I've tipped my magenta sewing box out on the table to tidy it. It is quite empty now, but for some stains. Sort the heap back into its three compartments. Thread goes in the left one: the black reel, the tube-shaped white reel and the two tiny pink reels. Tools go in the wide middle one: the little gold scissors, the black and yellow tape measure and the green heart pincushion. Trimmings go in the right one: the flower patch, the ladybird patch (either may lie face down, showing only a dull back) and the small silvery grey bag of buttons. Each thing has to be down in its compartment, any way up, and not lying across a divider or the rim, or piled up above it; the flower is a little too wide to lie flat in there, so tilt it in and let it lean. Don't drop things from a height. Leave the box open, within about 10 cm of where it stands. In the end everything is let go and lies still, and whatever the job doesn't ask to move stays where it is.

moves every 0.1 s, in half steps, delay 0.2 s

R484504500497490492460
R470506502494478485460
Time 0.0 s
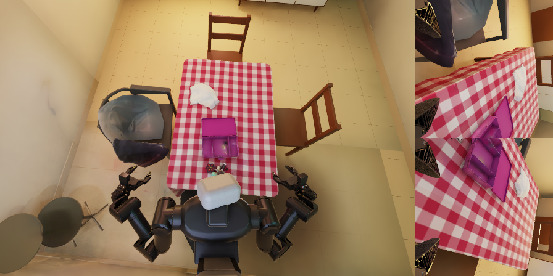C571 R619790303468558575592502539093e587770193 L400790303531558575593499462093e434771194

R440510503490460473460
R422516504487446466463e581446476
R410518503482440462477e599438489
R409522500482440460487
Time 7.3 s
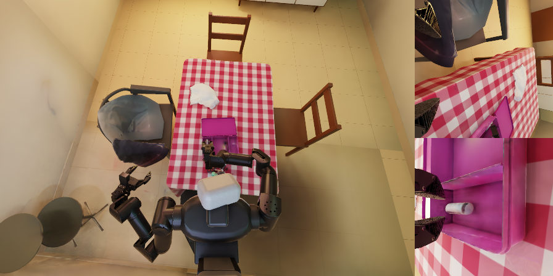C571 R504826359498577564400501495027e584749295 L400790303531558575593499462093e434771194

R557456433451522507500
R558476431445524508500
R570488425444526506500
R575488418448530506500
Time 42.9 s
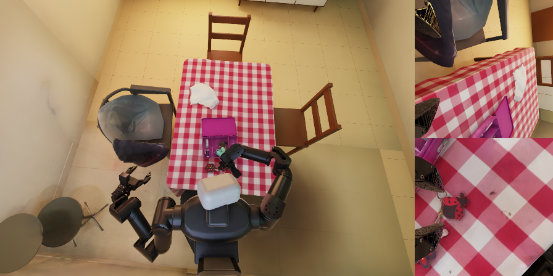C571 R535836310499600500420499440051e603740293 L400790303531558575593499462093e434771194

R498514498
R498506498
hold
hold
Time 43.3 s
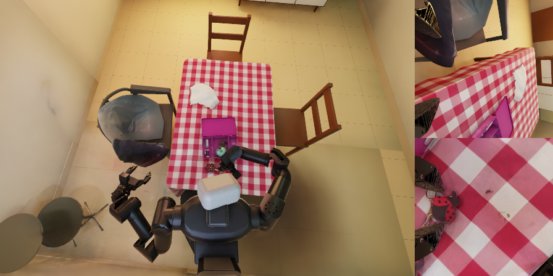C571 R535840309500600499420499440051e602742292 L400790303531558575593499462093e434771194

hold
R500502500500498500473
R500502500500498500473
R500500500500500500479
R500500500500500500479
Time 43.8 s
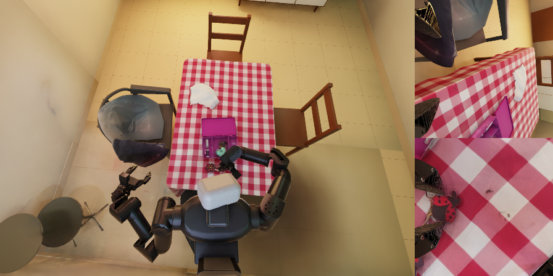C571 R535840309500600499421499439046e603742292 L400790303531558575593499462093e434771194

R500470500502500500479
R500438500
R498416516
R499410533
R500442526
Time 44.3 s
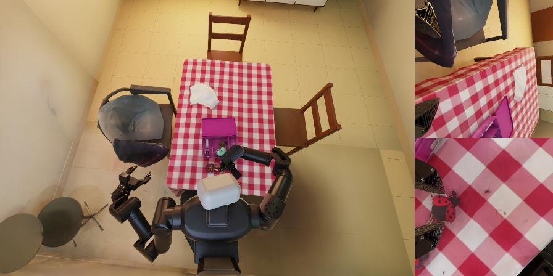C571 R535831309500600499420499439046e604739293 L400790303531558575593499462093e434771194

R500478514
hold
hold
hold
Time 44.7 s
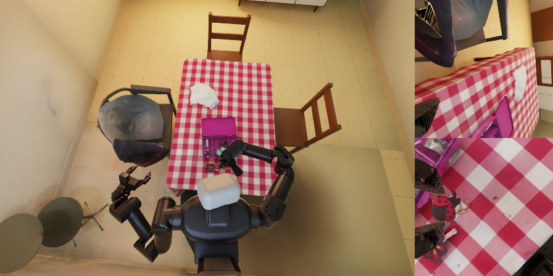C571 R535823312500600500421500439046e603734295 L400790303531558575593499462093e434771194

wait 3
R510494527500480500490
R520486552500460500490
R528478589504446499490
R532476602502436500490
R533480612502436502490
R543484623502424500490e494374529
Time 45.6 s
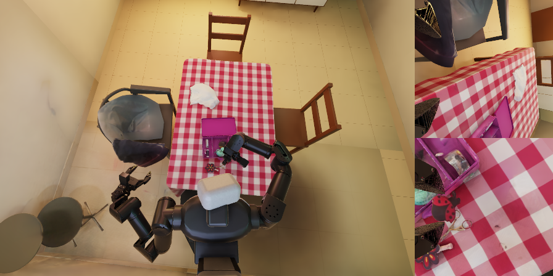C571 R540821325500600499447499415046e599729299 L400790303531558575593499462093e434771194

R560486647502406498490e496352527
R580482670501388494490e493356521
R592498656498398488490e485398518
R606518630493414481490e474442516
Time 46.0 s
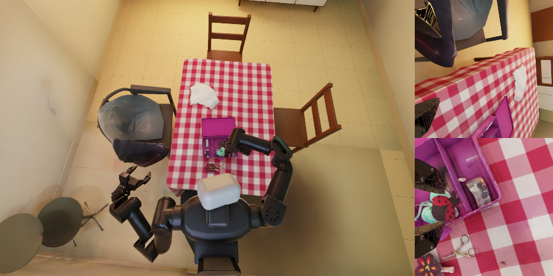C571 R539823342492600504468502405046e597721302 L400790303531558575593499462093e434771194

R601548580492440477490e472488512
R576572533495472481490
R526568500497496492490
R501554492
